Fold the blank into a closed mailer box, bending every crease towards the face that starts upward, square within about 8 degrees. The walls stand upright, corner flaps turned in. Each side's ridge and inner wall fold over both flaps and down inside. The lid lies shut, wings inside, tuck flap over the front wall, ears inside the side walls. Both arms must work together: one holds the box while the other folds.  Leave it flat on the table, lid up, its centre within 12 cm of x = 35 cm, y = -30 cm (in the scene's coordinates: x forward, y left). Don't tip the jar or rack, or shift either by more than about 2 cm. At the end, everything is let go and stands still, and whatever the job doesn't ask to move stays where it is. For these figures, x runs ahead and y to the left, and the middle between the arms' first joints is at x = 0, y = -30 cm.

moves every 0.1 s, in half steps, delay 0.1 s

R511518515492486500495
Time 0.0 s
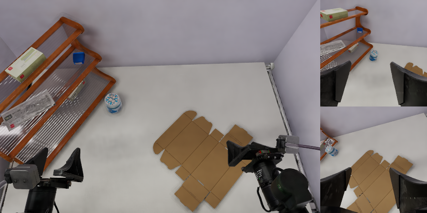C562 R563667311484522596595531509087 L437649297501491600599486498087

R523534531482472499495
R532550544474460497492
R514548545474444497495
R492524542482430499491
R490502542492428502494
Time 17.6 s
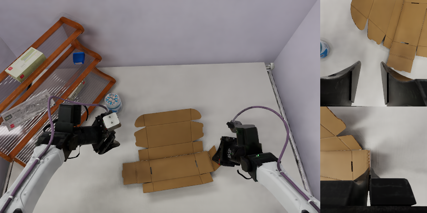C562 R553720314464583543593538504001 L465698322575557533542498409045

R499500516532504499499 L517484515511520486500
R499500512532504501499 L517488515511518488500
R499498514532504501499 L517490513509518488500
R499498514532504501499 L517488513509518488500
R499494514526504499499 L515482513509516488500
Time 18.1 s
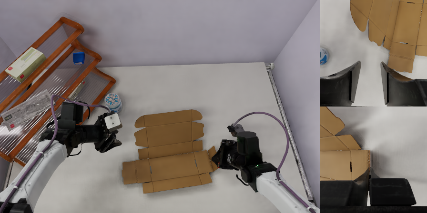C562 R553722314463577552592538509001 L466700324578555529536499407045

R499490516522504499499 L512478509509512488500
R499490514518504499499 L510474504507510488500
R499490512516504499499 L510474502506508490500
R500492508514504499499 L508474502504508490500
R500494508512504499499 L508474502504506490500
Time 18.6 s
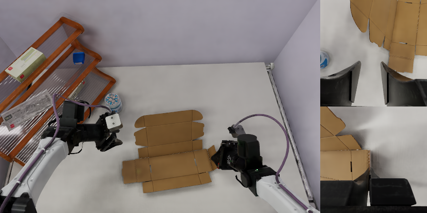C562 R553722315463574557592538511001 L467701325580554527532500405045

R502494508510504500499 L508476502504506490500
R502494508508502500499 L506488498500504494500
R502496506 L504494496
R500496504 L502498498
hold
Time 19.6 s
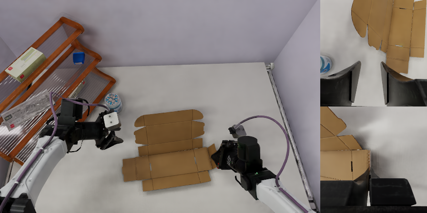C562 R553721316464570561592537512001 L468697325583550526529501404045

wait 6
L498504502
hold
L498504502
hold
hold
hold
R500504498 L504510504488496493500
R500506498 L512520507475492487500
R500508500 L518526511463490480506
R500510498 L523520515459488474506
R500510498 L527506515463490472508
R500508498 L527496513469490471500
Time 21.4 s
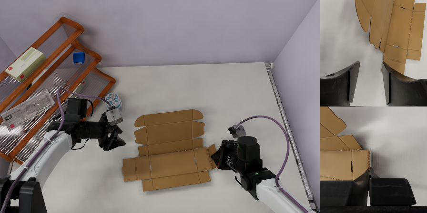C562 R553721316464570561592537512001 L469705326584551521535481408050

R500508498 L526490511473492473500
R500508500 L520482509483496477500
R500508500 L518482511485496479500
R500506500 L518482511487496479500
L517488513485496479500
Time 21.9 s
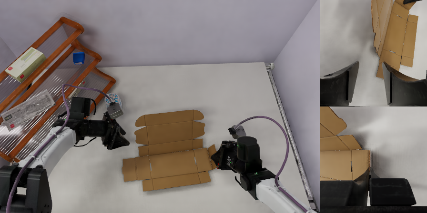C562 R553722316464571561592537512001 L472708327586547518537464414053

L520492511483496477500
L516488511487498481500
L512480509495500484500
L510474506501500488500
L508472506503502488500
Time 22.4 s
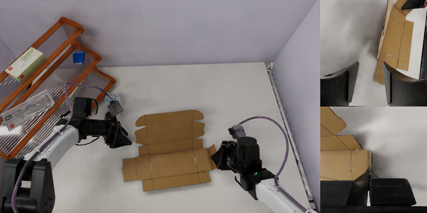C562 R553722316464571561592537512001 L474710327588544517538453420053

L508476506502502490500
L506476504504502490500
L506480504504502492500
L502484504502502494500
L500488502
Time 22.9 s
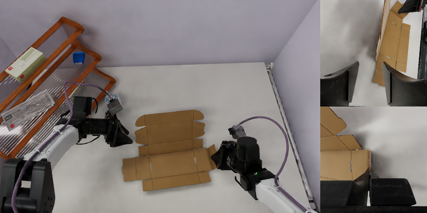C562 R553722316464571561592537512001 L475708328590540517536452420053

L498492502
hold
L498502496
L498502496
L498502496
L500502496
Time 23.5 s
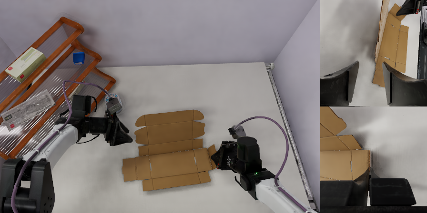C562 R553722316464571561592537512001 L475707329591538517535452419053

hold
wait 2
L516506499502502500500
L532510497504506498500
L548514496504508496500
L558520495504510494500
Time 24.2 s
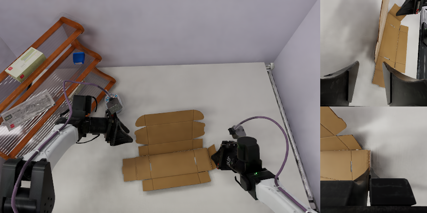C562 R553722316464571561592537512001 L476706329591538516534453419053

L562526493502510492500
L560534491500510492500
L540534492499518488461
L526528491499526484461
L512520495499522488460
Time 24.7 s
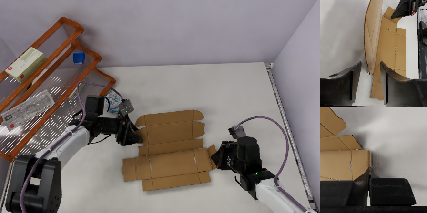C562 R553722316464571561592537512001 L486708328594534510526454415029

L508508496502516490484
L504502492502510494492
L502504496502506496500
L502504496
L502506498
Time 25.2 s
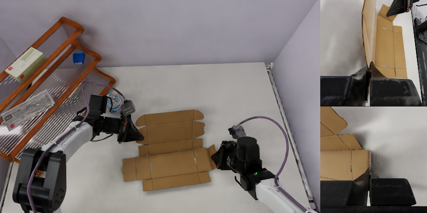C562 R553722316464571561592537512001 L487709328595531504518453414001

L504500490506502498500
L505496482514502501500
L507492472522502503500
L508486464530500505500
L508486462532498507500
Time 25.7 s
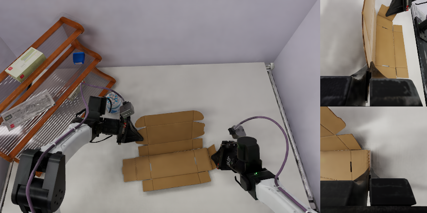C562 R553722316464571561592537512001 L486709326596529504517458411001

L510486462534498510500
L511490468532498509500
L511496472530498509500
L511498476526496509500
L511500478524496509500
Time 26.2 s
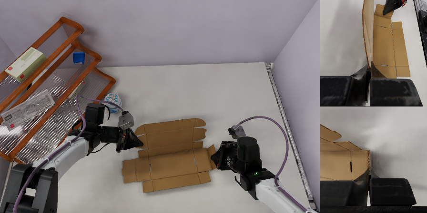C562 R552722316463570561592537513001 L487707320595529508517473405001

L509502478524496509500
L509502476522496509500
L509504480520496509500
L509504484514496507500
L506506490508496506500
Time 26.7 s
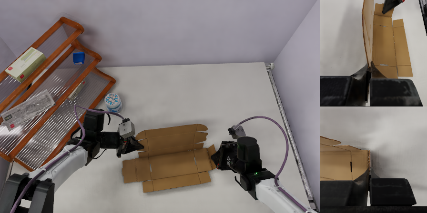C562 R553722316463571561592537513001 L488706318595530512517484403001

L506506492506496506514
L504506492504496506507
L504506492504496506505
L498504500504494504500
L496498506506494504500
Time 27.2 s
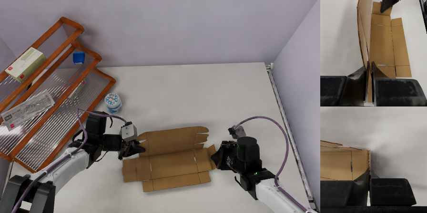C562 R553722316464571561592537512001 L489707316594531512517486402006

L498498506
L498496506
L500498504500498500521
L500498502500500498521
L500498500498500498515
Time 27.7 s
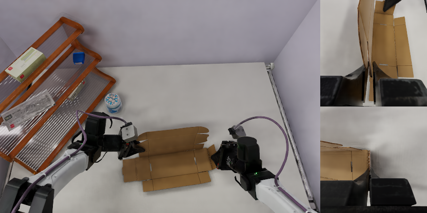C562 R553722316464571561592537512001 L488707316593532514519489403018

hold
hold
hold
hold
hold
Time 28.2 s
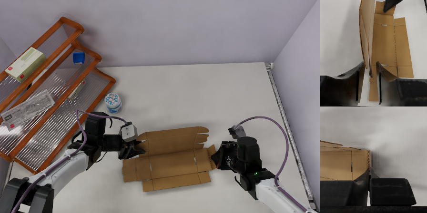C562 R553722316464571561592537512001 L489707317594532515519488403026

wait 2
L472490495
L444480489
L421470486
L433468487
L466474456508508510514
L493482430511512523514
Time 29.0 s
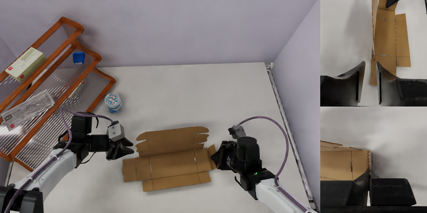C562 R553722316464571561592537512001 L478705316593533517523486404028

L504486420511512529511
L500502410510510539511
L492522410506504544511
L486534415502502544508
L509544434500500534505
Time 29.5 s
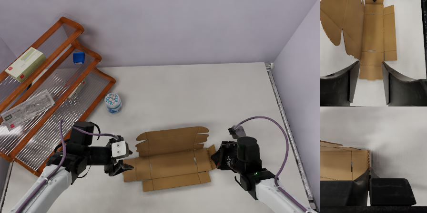C562 R553722316464571561592537512001 L480699301588544514517498401050

L534550460499498524500
L541556476495496516500
L551552488497492512500
L552542502500488506500
L554540506502488506500
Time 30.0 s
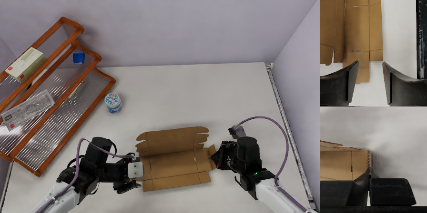C562 R553722316464571561592537512001 L487705290584554510512500401053

L538532510500488504500
L529526513502488504507
L525524515502488504507
L526528511502492504505
L526530505500494506500
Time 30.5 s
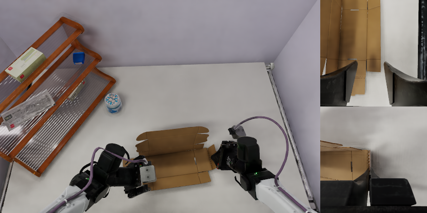C562 R553722316464571561592537512001 L495709289583554512514500401060

L520528507500492506500
L516524509502492504500
L514524509502492504500
L514524509500494504500
L516524509500494506500
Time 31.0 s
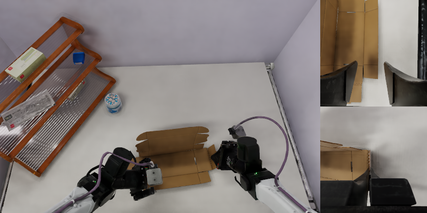C562 R553722316464571561592537512001 L499711287583554512514500401060

L510522508500494506500
L505516512502494504500
L501512514502494504500
L499514514502494504500
L499514512502494504500
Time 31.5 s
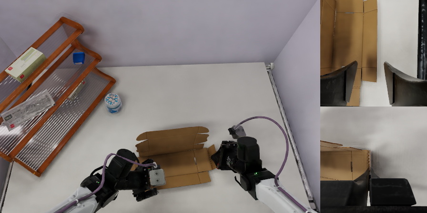C562 R553722316464571561592537512001 L501712287583554512515500401060

L499514512502494504500
L500514510502496504500
L500510506
L500506502
hold
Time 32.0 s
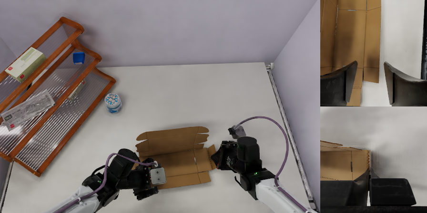C562 R553722316464571561592537512001 L500714288582556515517501402060

hold
hold
hold
L504514500
L510528500
L514540503
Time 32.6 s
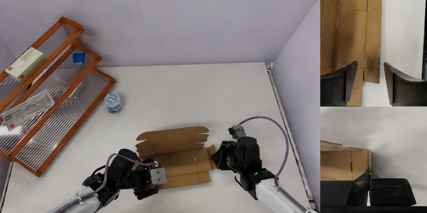C562 R553722316464571561592537512001 L501715289582556515517501402060

L516544505500502500500
L520540509
L522534511
L515520519
L509506524
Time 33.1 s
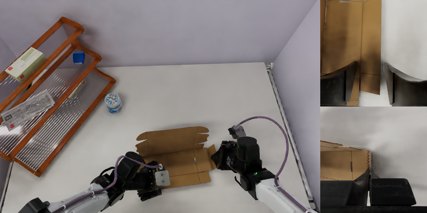C562 R553722316464571561592537512001 L503724288581557513515500401060

L503486530
L501478528
L498470534
L500464536
L500464536
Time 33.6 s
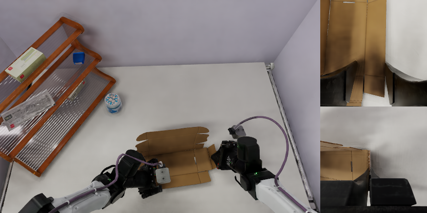C562 R553722316464570561592537512001 L504724291581557514517500401060

L501468532
L501468532502506498500
L501474528502506498500
L503478518504504498475
L504484506504504498475
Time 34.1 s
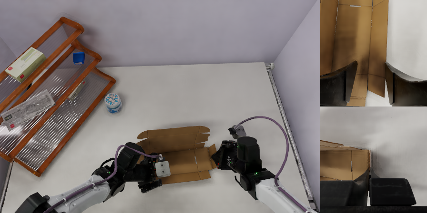C562 R553722316465570562593536512001 L503721295581557513517499401057

L504486500504504498460
L504488496504502498474
L504488498504502498471
L502488500504502498487
L500488500502502498495
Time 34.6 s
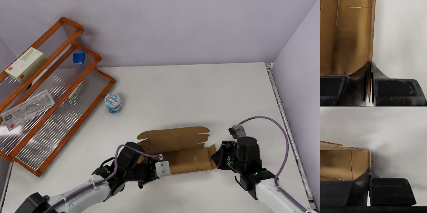C562 R553722316465571561592536512001 L504721295581557513516499401006

L500488498
L500488498
L500488498
L500488498
L500488498
L500490498
L502490500
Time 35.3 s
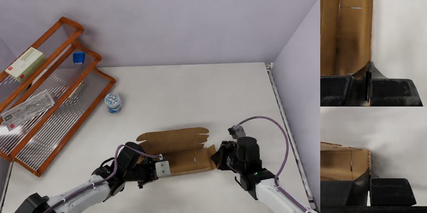C562 R553722315464571561592537512001 L503721295581557513516500401002

R504500502 L504492500
R504500502 L504492500
R504500502 L504494500
R504500502 L504494500
R504500502 L504494500
R504500502 L504494500
L504494502
L504496502
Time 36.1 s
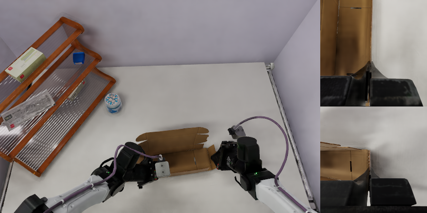C562 R552722315463571560592537513001 L503720294581557513516500401002

L504496502
L504496500
L504496500
L504496502
L502496502
L504496502
L504496502
L504496502
L502498502
hold
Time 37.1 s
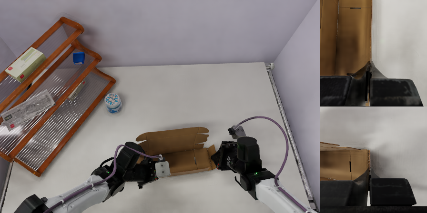C562 R553722315464571561592537512001 L503720294582556513515500401002

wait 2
R500500500497500514499
R502502500495500528499 L502502500
R502504502494500540499 L502504500
R498506500494500546499 L498510500
R492504500496498548499 L494516498
R490496502498496550499 L492520498498496506499
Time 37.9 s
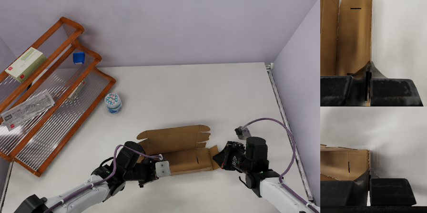C562 R555724315454567559585551509001 L505718295583554513514501401002

R488498501496496552499 L492522496498496506499
R488498501496496552499 L490522496496496506499
R488498499496496552499 L488524495496496508499
R488498497496498554499 L486526493494496508499
R488498495494498554499 L486528491494496508499
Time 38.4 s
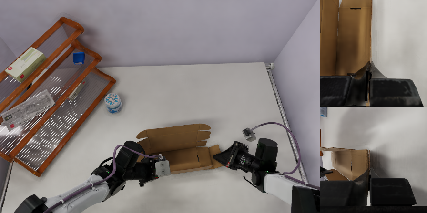C562 R556725317437553557567574506001 L505717296584553514514503401002

R490498496494498554499 L488526491494496508499
R488494493494498538514 L488526491494496508499
R488488493497498524507 L488526491494496508499
R486484493499496512511 L488526491494496508499
R486486489500496506500 L490520494496496506499
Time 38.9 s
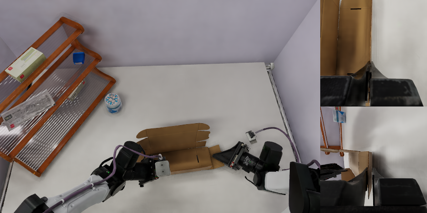C562 R556725318427538557548588503009 L505718295583553513515502401002

R504480490500494504505 L492512498498496506499
R524472491500494504500 L494506502
R540464494500494504500 L496502504
R550460500502492504500 L498500504
R529460489510476494500 L500498504
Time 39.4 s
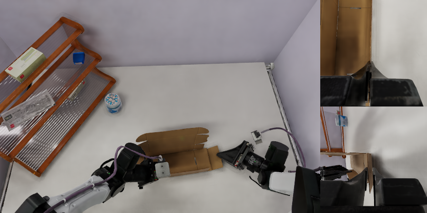C562 R561722319429538560547588500013 L504721294582556513516500401002

R505462472515464487500 L500496504
R488462457521454481500 L500496504
R484462451523450479500 L500496504
R486464451525450479496 L500496504
R486464451523450479500 L500496504
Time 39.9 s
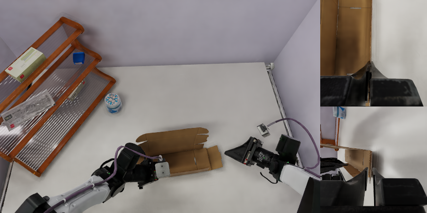C562 R566716318426542553557580516012 L504721294582556513516500401002

R486462449525450479500 L500496504
R486458451525450479500 L502496504
R486458451527450479500 L502496502
R484458451525450477500 L502496504
R484460451525450477500 L500498504
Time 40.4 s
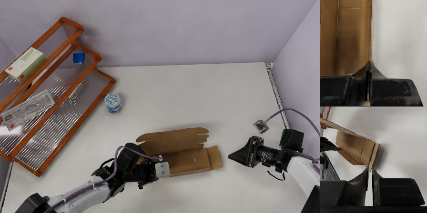C562 R567711313422548541562566542009 L504721294582556513516500401002

R486460451525452475500 L500496504
R488460453525452475491 L502498502
R490460453525454475491 L502498502
R478476459527452483500
R468494460528452493500 L500498504
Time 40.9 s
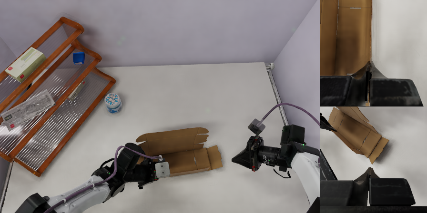C562 R566706308423556530559546566000 L503721294582556513516500401002

R460510462528452501500 L502498502
R456516464530452505500 L502496502
R452524462528452511500 L502496502
R446528457523452515500
R444526459525452517500
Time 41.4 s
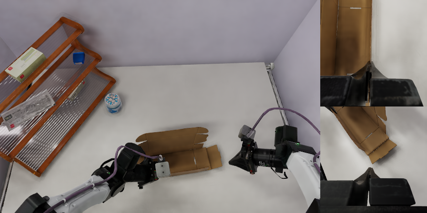C562 R563709305420557521542526587000 L503721295581557514516500401002

R442522459525452519500 L502496500
R444516461525456519500 L502496500
R450512464521460519500
R454508464517466519500 L502496500
R461500468509476518500 L504498500
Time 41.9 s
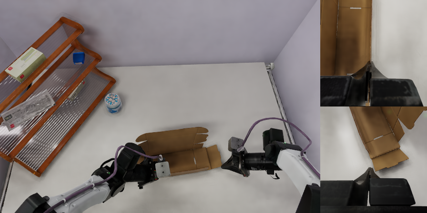C562 R558715302416554510520512597000 L503721295581557514517500401002

R464500466505480518500 L504498500
R464500466503482518500 L502498500
R462502464503480518500
R460504464503478518500
R463502468503480518500 L502498498
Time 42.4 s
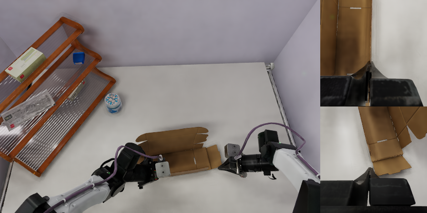C562 R555717301415552505506501600000 L503721295581557514517500401002

R467496470499486518500 L502498498
R471492471495490518500 L502498500
R473490471491494518500
R473490471489496518500
R475490471489496518500
